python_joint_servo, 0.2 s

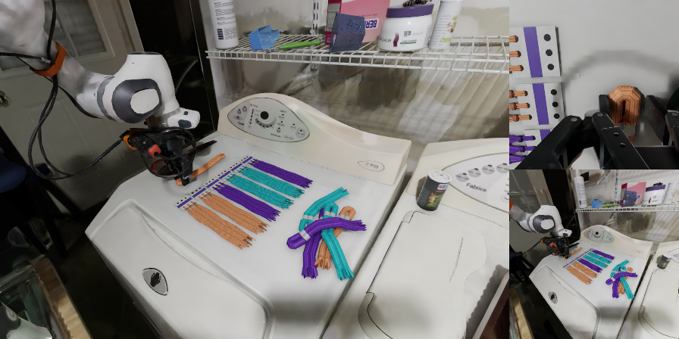R joints 8 6 3 -139 -2 145 15, 481 99 16, -1 1 -100, 3 100 1, 41. Camera 194 -488 446, 59 58 -57, 66 -75 -8
arm.servo_j([0.141, 0.106, 0.053, -2.424, -0.032, 2.536, 0.261])
arm.gripper.move(0.041)

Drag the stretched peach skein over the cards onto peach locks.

arm.servo_j([0.141, 0.104, 0.053, -2.430, -0.037, 2.543, 0.264])
arm.gripper.move(0.038)
